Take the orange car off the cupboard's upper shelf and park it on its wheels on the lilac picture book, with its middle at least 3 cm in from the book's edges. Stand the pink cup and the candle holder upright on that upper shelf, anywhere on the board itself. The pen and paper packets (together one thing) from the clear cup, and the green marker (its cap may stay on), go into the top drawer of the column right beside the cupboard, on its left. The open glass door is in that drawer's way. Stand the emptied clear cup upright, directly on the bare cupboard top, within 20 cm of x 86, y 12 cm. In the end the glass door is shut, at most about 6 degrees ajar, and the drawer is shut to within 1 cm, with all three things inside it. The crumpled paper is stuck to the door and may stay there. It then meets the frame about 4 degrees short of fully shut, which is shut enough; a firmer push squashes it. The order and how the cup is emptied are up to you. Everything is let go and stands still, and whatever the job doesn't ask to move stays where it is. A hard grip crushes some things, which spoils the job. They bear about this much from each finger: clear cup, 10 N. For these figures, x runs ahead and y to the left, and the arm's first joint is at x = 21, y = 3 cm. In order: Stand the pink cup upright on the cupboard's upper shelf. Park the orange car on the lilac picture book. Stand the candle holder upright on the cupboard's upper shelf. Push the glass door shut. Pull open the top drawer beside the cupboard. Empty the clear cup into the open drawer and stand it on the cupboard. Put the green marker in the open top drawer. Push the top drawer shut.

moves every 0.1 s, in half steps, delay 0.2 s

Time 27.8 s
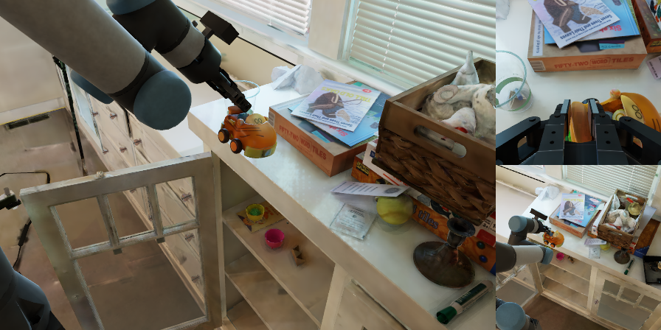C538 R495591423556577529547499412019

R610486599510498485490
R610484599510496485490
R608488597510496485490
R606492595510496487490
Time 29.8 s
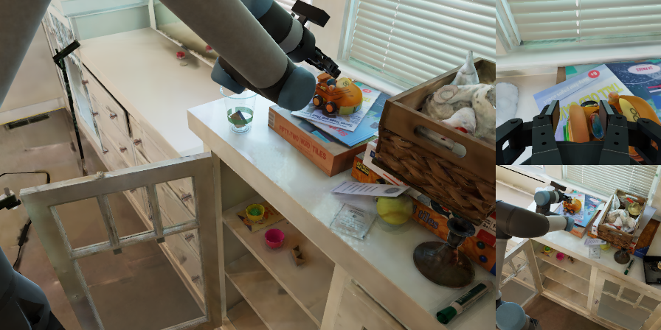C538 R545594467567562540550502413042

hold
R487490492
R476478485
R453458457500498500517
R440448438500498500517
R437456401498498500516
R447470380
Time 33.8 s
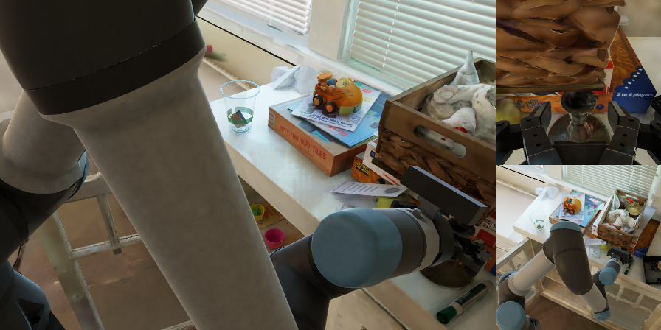C538 R574607347573547550557500418059

R507504507500500500460
R500500502500500500460
R500500502500500500460
R500500502500500500463
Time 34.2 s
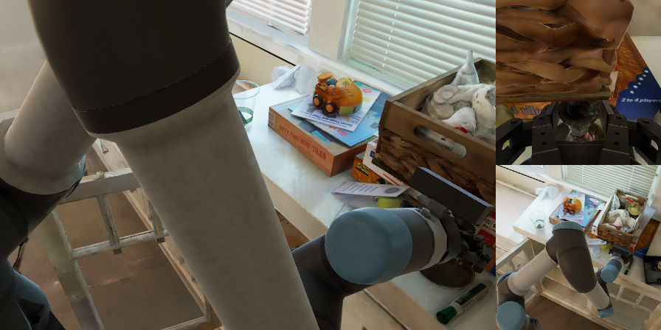C538 R577609349573547550557500418040

R500500502500500500463
R500500500500500500463
hold
hold
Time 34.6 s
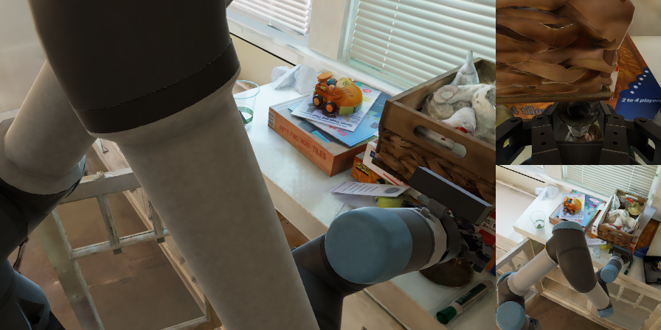C538 R577609349573547550557500418037

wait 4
R489492492
R480484485
R465484475
R460490470
R456478470
R462462471
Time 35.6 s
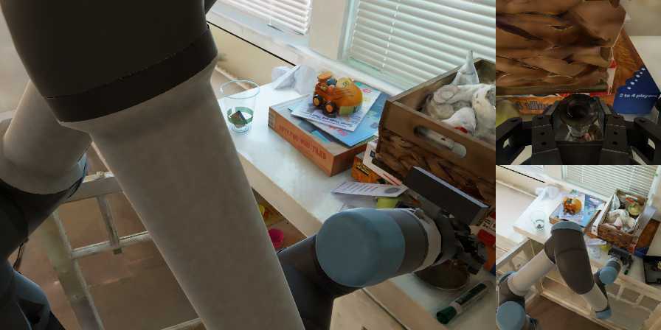C538 R573608346573547550557500418037

R471454478
R480462483
R491476493
R497488496
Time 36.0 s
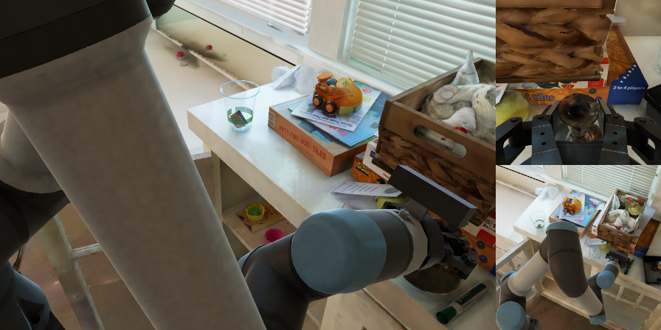C538 R566603342573547550557500418037

R498496498
R498496498
R500496500
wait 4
R481498493500500502490
R459498489497502504490
R418496477495504507490
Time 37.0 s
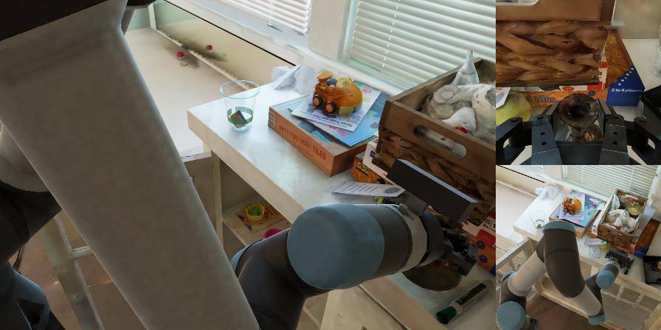C538 R565600341573547550557500418037

R393496472495506509490
R370514479492506511490
R364530494492506513490
R379566528490502513490
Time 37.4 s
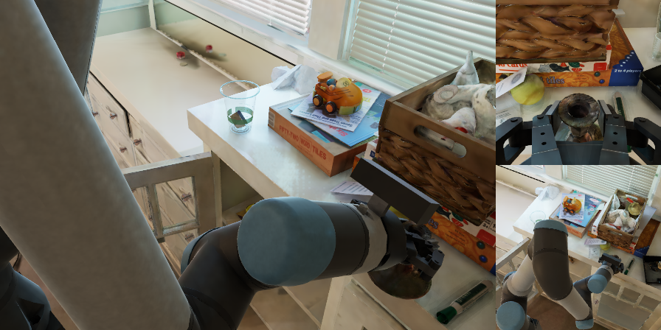C538 R550600338572552547555500416037

R400588553492500513490
R423610575492496511490
R429612579492496511490
R435616582494496511490
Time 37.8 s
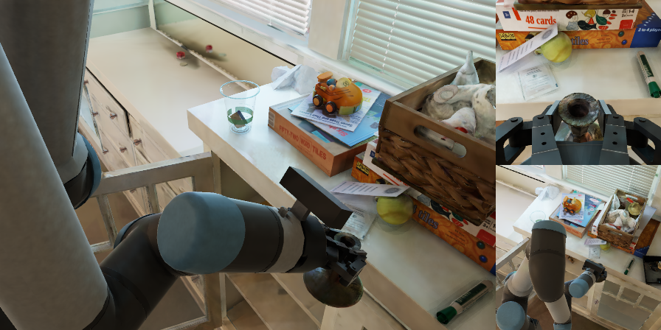C538 R530612343568560543553500416037

R434616584494496511490
R439620581497498510490
R441624579497498508490
R446630573
